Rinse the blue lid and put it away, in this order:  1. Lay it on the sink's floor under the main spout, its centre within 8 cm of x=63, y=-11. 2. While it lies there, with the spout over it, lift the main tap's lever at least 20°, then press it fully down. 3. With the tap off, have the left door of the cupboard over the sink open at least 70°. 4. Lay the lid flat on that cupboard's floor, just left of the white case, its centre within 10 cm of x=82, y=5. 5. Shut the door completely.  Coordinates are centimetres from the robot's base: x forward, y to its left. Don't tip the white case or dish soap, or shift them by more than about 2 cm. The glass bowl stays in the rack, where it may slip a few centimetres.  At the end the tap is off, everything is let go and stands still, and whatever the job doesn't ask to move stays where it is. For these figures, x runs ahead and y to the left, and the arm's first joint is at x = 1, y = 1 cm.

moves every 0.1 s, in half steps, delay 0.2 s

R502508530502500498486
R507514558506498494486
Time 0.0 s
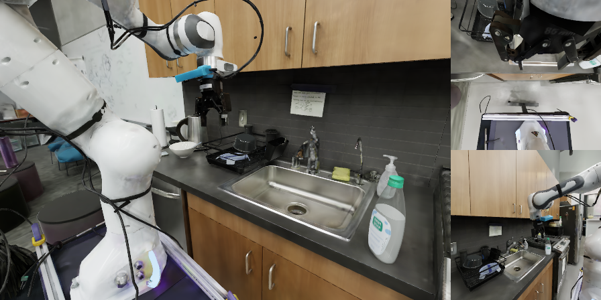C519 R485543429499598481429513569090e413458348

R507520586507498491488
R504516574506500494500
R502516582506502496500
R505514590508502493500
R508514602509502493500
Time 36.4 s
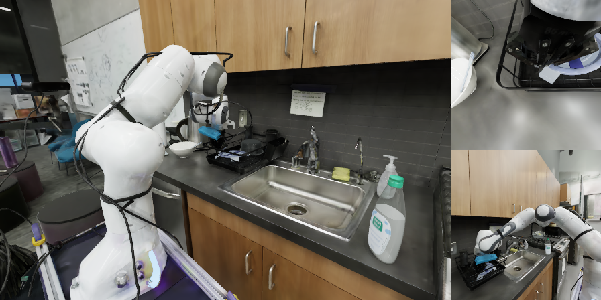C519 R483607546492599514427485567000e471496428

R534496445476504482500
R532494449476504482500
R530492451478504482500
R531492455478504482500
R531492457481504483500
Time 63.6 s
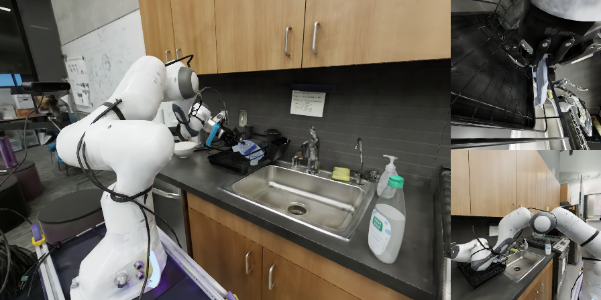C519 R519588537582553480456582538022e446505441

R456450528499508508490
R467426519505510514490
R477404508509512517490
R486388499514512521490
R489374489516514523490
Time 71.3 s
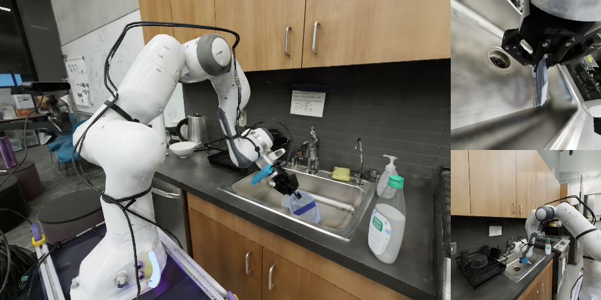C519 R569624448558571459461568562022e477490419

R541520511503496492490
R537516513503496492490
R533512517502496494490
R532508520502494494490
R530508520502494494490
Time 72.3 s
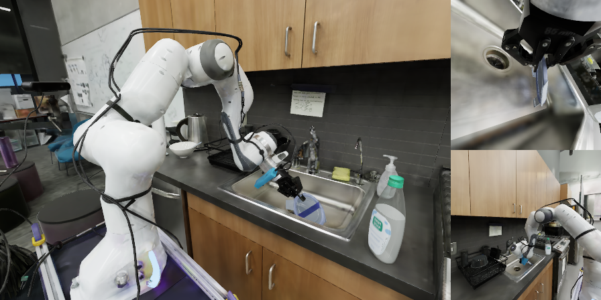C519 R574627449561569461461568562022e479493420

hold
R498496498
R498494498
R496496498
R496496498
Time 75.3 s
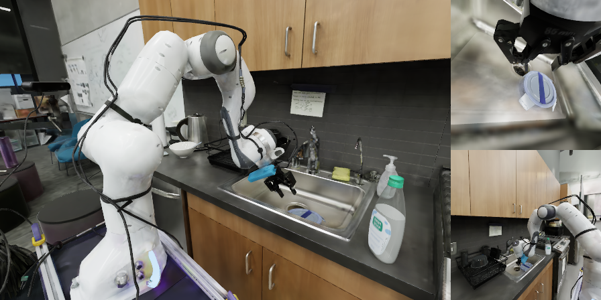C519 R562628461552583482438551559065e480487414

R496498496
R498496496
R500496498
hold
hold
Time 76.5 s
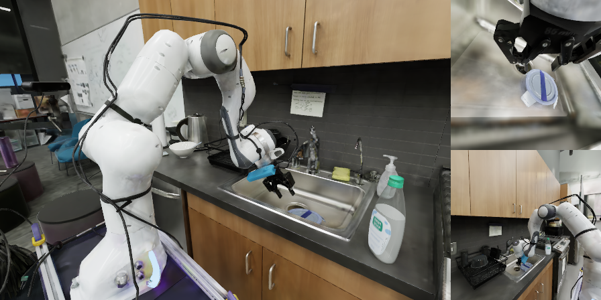C519 R560627462549585483435549559057e479484411

R450368558523486514460
R451370566527488516468
R454382574529490516478
R464412579529494514489
R475438584529498514500
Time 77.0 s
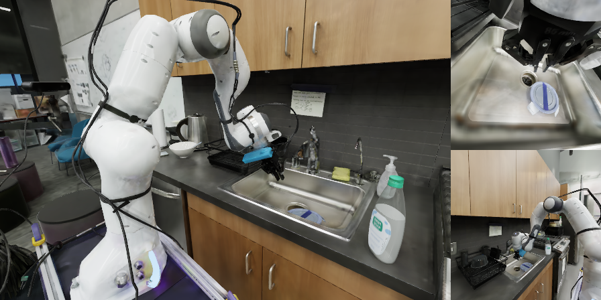C519 R554607474543590497429536560010e475476404

R482460580527500512500
R491470585527502512500
R501472594529504512500
R508472596527504510500
R512474603529504510500
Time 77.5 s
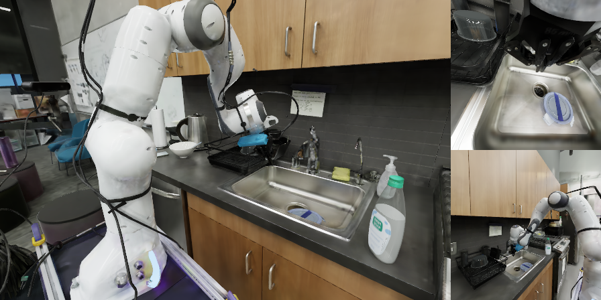C519 R547596488535593511427520565009e473472400

R512478607529504510500
R514484605529504510500
R514498603523504508500
R516508599519504507500
R516514579514502503500
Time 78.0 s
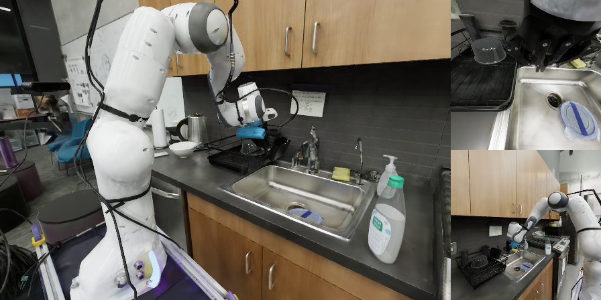C519 R545589504529593524428505569009e475474401

R516520571510502501500
R511524565508502501500
R507520560506504500500
R502516554506504500500
R500512546504506500500
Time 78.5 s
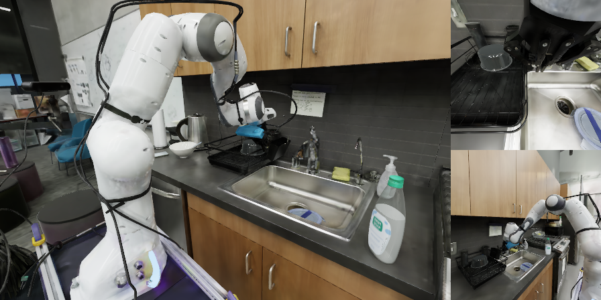C519 R544591512528592528427501568009e477477404

R501510540504506500500
R501510538504506500500
R495510541504506500500
R495510542504506500500
R493510545504506498500
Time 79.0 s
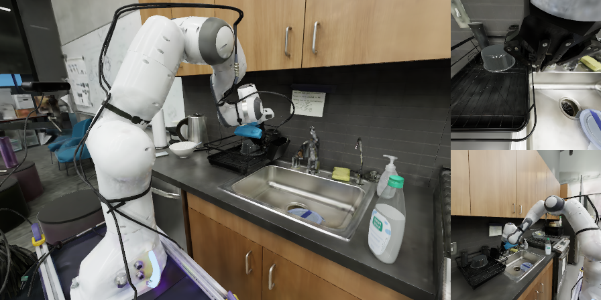C519 R543591515527592528427501568009e477478406

R493510545504506498500
R493512543504506498500
R497514536504506498500
R501514532
R503514532
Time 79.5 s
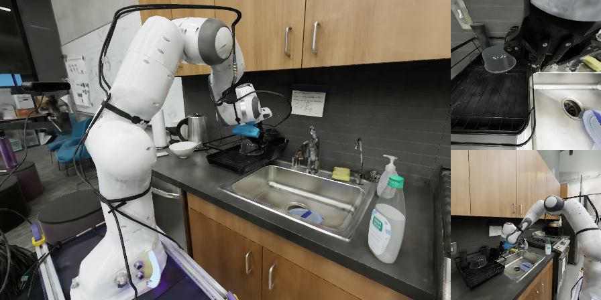C519 R541591517527592528427501569009e477478407

R502514530
R502514530
R502514530
R500514530
R500514524
R499512516
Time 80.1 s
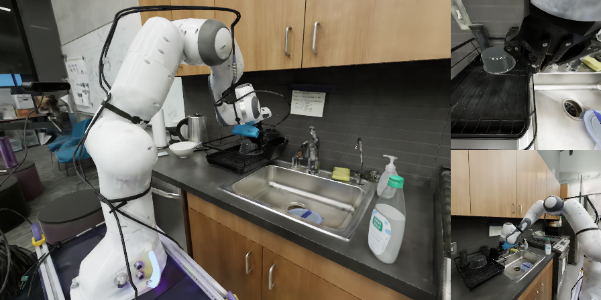C519 R541591519529592528429501570009e476479408

R501510508
R504504504
R506496502
R504492500
R504490498
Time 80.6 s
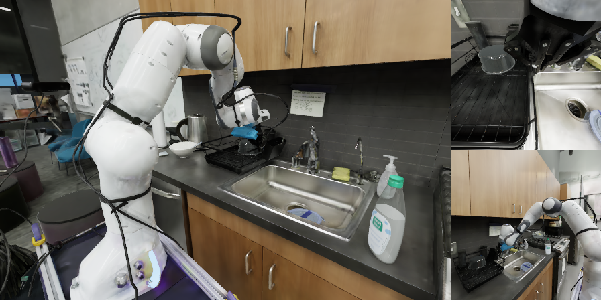C519 R541594521528592528429500570009e477481410

R504490498
R504490498
R502492498
R502494496
R502494496
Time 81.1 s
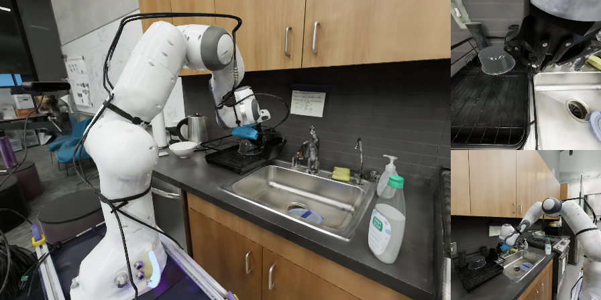C519 R541593522529591529429500570009e477481410

R500494494
R506474473
R510452453
R520430426499504490500
R524416402499506482500
R527410388500510470500
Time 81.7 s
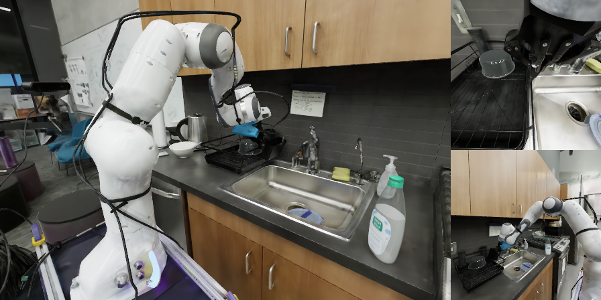C519 R543587521531590531429500571009e475478408

R529408381501514462500
R527408380503518456500
R525410384505520456500
R539410389505520456500
R556410395507520457500
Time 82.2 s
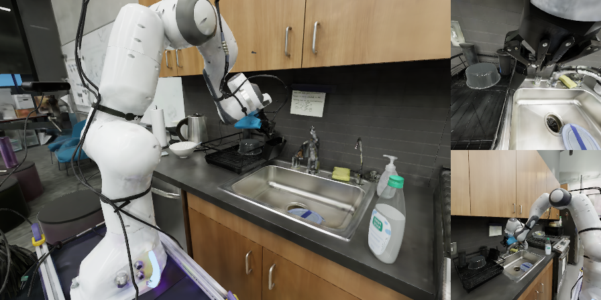C519 R553567504558576530438518576009e465467399

R569426412505518463500
R578442426502516470500
R576458442500514474500
R559474459499512482500
R556478473499510484500
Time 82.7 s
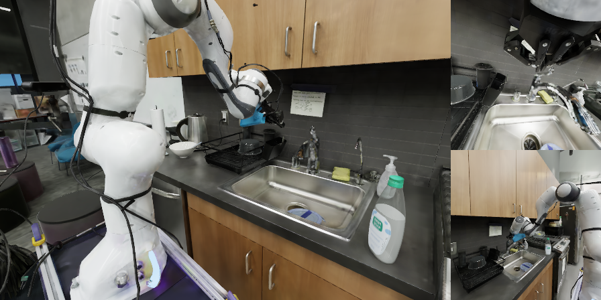C519 R564554492574561528448525582009e459462393

R553480480499508486500
R553484484497506486500
R551488484497506488500
R547494486497506490500
R543500489497506492500
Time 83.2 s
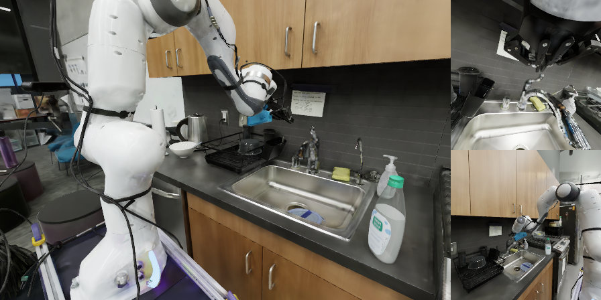C519 R571549488579554527453528584009e460462392

R539502489497506492500
R539504491495506492500
R539504489495504492500
R539504489495504492500
R533506489496504494500
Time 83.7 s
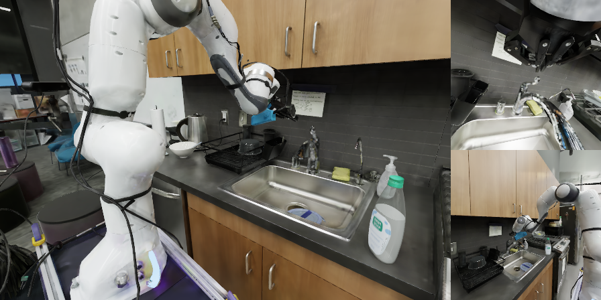C519 R575547487582551526455529585009e461462393

R529508492496504496500
R524510494
R522510494
R521512492
R519512492
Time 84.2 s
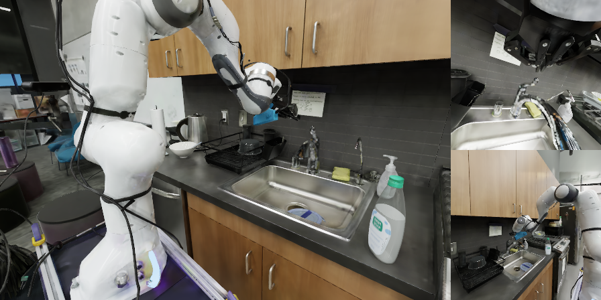C519 R577546487583550525456530585009e461463393

R517510493
R512506497
R506502500
hold
hold
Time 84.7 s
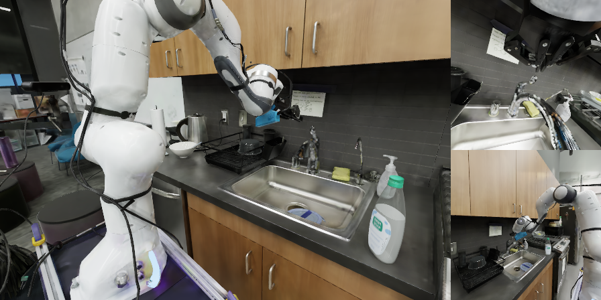C519 R579548486583550523458531585009e462464394

hold
hold
hold
hold
hold
hold
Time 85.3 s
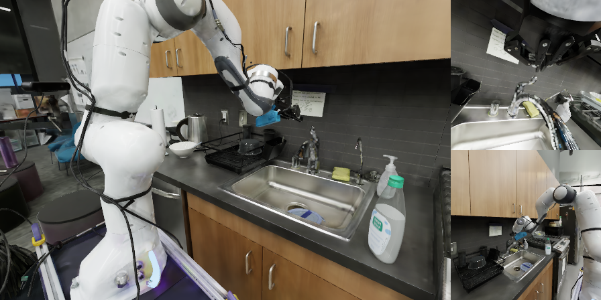C519 R579548487583550523457531585009e463464395

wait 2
R515522493
R533546489
R531546491
R542564497506502504500
R548572504508502503500
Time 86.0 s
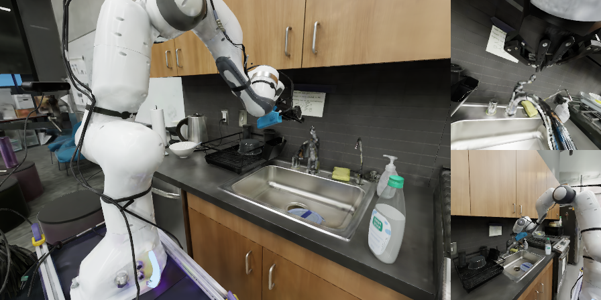C519 R582552484584549522458534584009e465465396

R539558509508500505500
R542554519506500506500
R542546527506498506500
R539530537508498503500
R538518545508498503500
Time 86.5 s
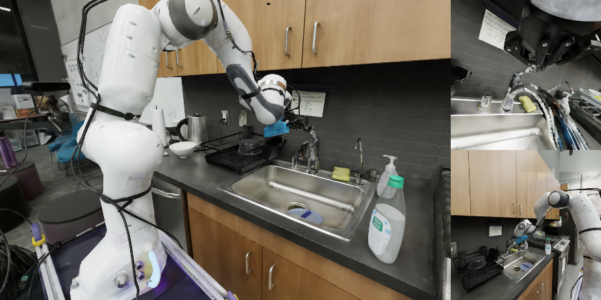C519 R589560483584550521459534585009e470470400

R532502548508498503500
R530490550506498506500
R528486548506498506500
R530484550504498506500
R530488550504498504500
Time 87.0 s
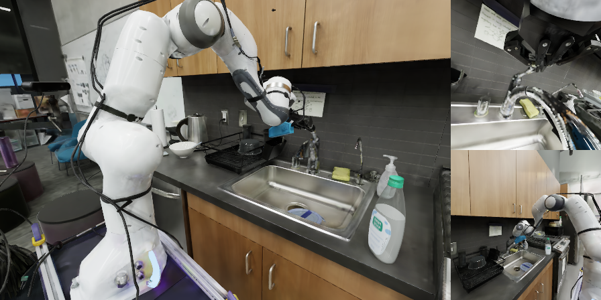C519 R594559488584549521459533585009e473473403

R530494548
R528500544
R525506540502498504500
R521510538502498506500
R519512537502498506500
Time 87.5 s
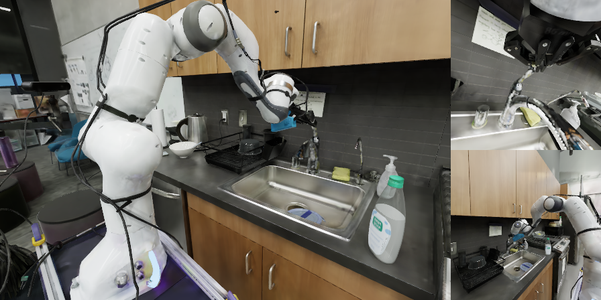C519 R598554492585549522460532586009e475475404

R514514531502498506500
R512516529
R497516512
R484512499
R477490492506496502500
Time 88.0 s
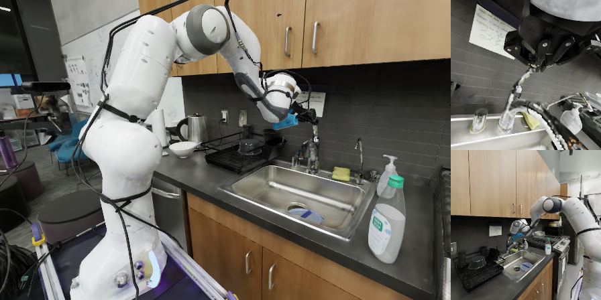C519 R600554494584549521460532586009e476476404

R471468482510496499500
R473436484514498497500
R477412486518498495500
R494432502512500499500
R507464517506500504500
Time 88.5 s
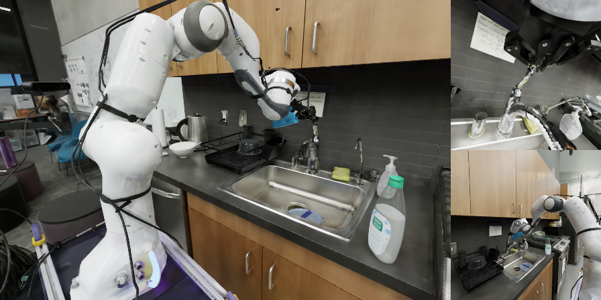C519 R599546494586546524459531586009e475474403

R507496517503500508500
R516514527499500510500
R523520532499498508500
R527522538497498508500
R525520532498498506500
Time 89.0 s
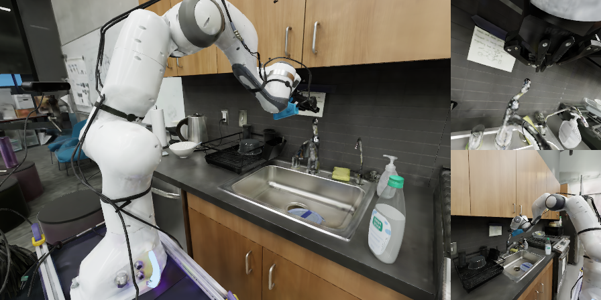C519 R600540495585546524460530587009e474473402

R523518532
R522514528
R520512528500500504500
R520512528498500506500
R520514526
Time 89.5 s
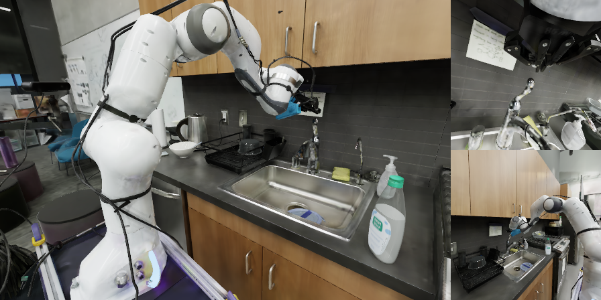C519 R603542498585548524459531586009e477476404

R520514526
R516514521
R511512517
R509510513
R507508511
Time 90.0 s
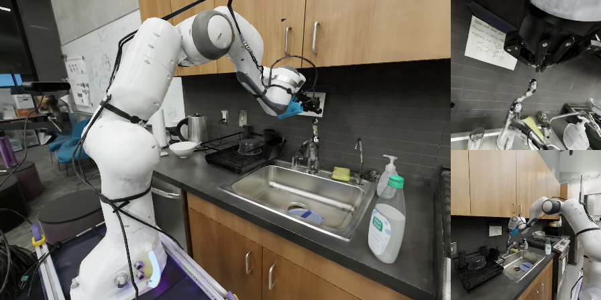C519 R605543501584549523458531585009e479479405

R505508512
R505508512
R503508510
R503506508
R502504504
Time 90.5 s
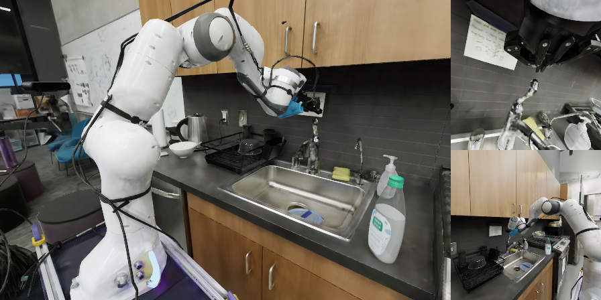C519 R606543502583550523458530586009e480480406

hold
hold
hold
hold
hold
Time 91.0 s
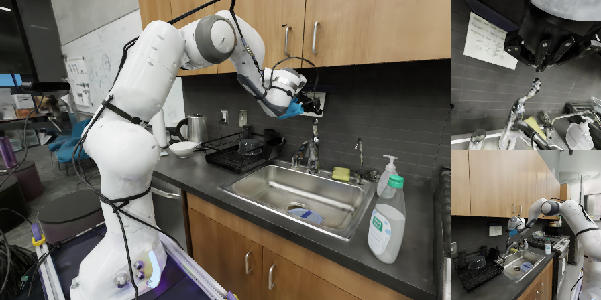C519 R607544503583550523458530586009e480481407

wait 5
R498518496
R498536494
R493542489
R487544483
R478536476
R469528468
R463528463
R456534455
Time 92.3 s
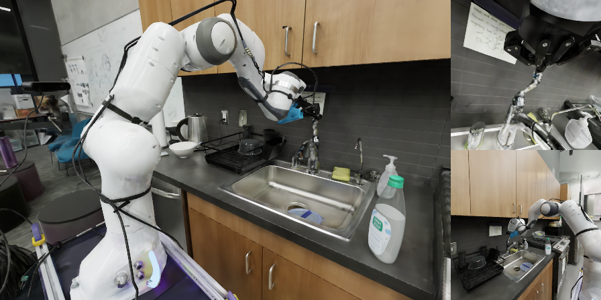C519 R606549501584550522459532585009e480481407

R459534461
R459534461502498506500
R459534465502498506500
R461532469502498506500
R464532471502498506500
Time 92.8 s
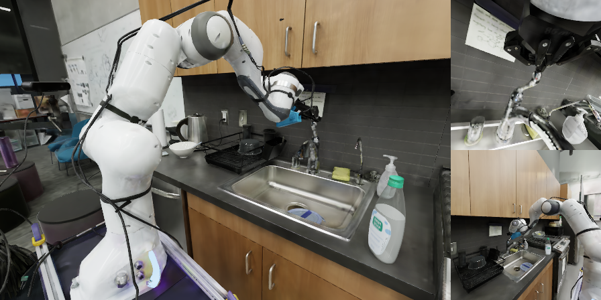C519 R603552497585549522459532586009e478479407

R464530473502498506500
R466526477502498506500
R466526477502498504500
R466526477504496504500
R468524478504498504500
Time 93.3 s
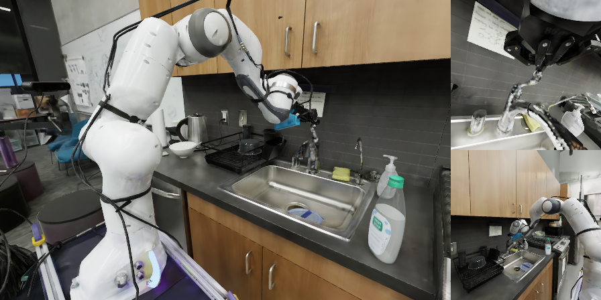C519 R601554495584549521459532585009e477478406

R473520482504498504500
R475514484502498504500
R479512484
R479510484
R481508483
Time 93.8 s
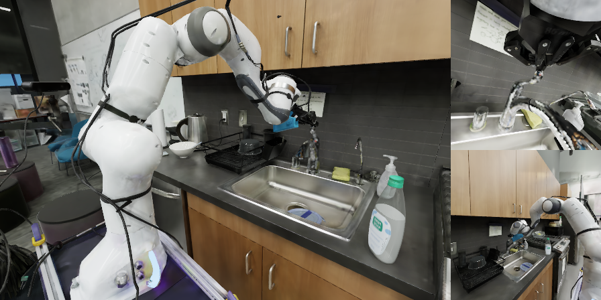C519 R600556494584549522459532585009e476477406

R483508485
R487506487
R491508489
R495510490
R497512492
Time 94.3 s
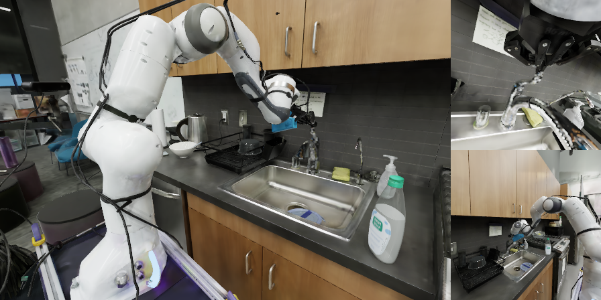C519 R598556493584549523458531585009e475476405

R499514492
R499514492
R499514492
R499514492
R499514492
R499514492
R499514492
R500492498500500502535
R500468502500500502535
R481446491500500502532
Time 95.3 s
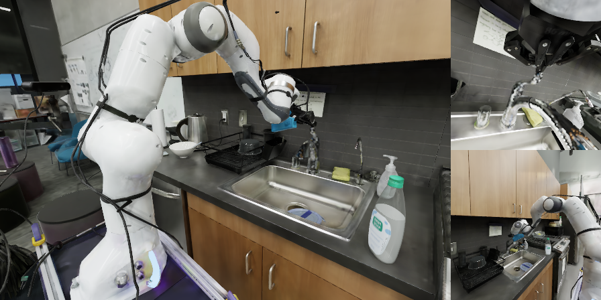C519 R597555493584549524458530585012e474475404

R463426485498500502522
R432410471506498504512
R405400461513498507500
R386398453519498509500
R377396447523498510500
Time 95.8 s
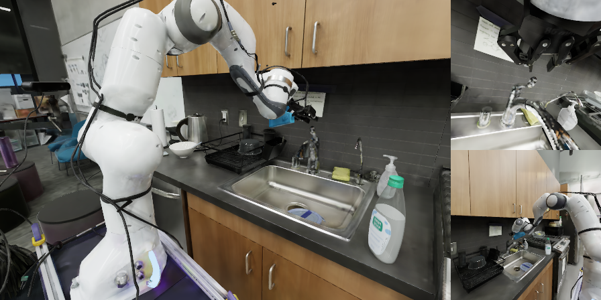C519 R591547488583551525457528586044e468468397

R373396446525498510500
R375396446527498510500
R382388449525498508500
R390378455525496506500
R405364461520494504500
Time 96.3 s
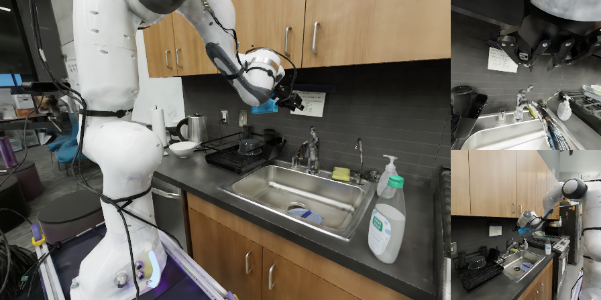C519 R569532478578553534454512588044e453457379

R415352469516490501500
R434340477510488499500
R447332484506486496500
R461328493504484494500
R474328496501482492500
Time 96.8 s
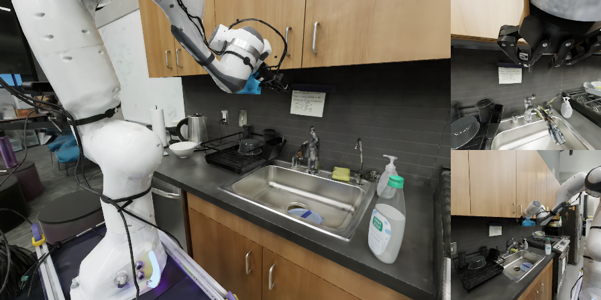C519 R553510471574551544450498586044e438454360

R482330497499482492500
R484330499497482492500
R489324507497482492500
R493320513497482492500
R521366534497486492500
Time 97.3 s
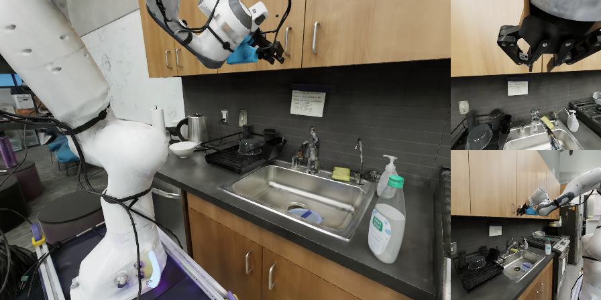C519 R547484470570548553441497580044e434456347

R544412549496490494500
R550452550496494494500
R557474556494496494500
R553476558496498494500
R551470556497496492500
